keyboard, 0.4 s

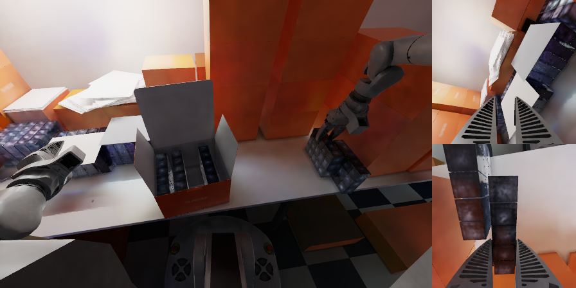R 494 542 590, -1 98 21, -100 -1 -2, 46. L -479 398 385, -41 34 85, 45 88 -14, 36. Base. Head 0 44. Camera 682, 0 70 71, 100 1 0

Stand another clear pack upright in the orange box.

R> a4 r46 s1 l1 x10
